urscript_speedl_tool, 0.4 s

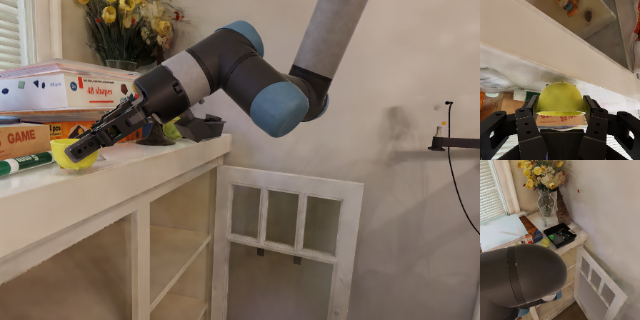R -213 68 411, -74 58 -36, 44 0 -90, 53. Camera 103, 1 18 98, 100 -6 0

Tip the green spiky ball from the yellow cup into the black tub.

speedl(in_tool([-0.001, -0.001, 0.000, 0.00, 0.02, 0.01]), a=5)
rq_move(34)
